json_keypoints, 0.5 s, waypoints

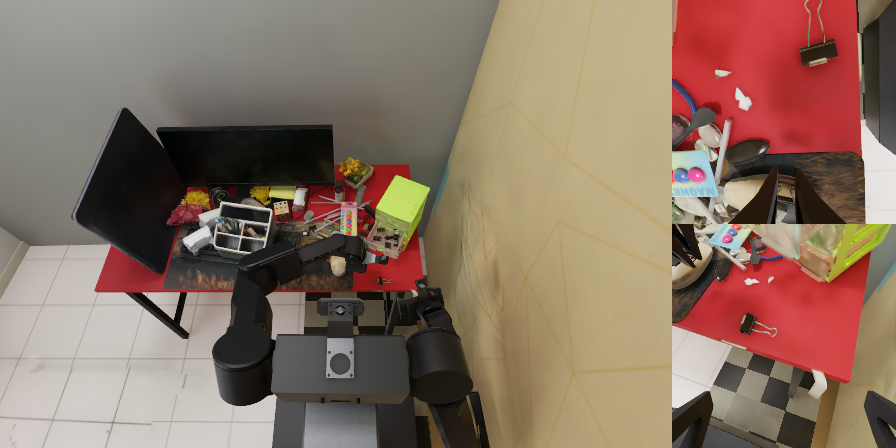R 310 -229 115, 74 26 -62, 33 -94 0, 99. L 437 -58 85, 16 -14 -98, -97 17 -18, 11. Camera -183 -16 1323, 54 3 -84, 1 -100 -3
{"right": {"points": [221.2, -260.2, 188.8, 290.3, -172.8, 114.4, 330.2, -285.1, 114.9]}, "left": {"points": [418.0, -40.8, 201.9, 421.7, -55.4, 81.8, 451.5, -60.5, 87.3]}}

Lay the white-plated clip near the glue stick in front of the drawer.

{"right": {"points": [221.3, -260.2, 188.8, 290.3, -173.1, 114.3, 330.1, -284.7, 114.9]}, "left": {"points": [389.0, -98.3, 169.0, 401.6, -109.1, 49.7, 420.8, -112.6, 53.7]}}
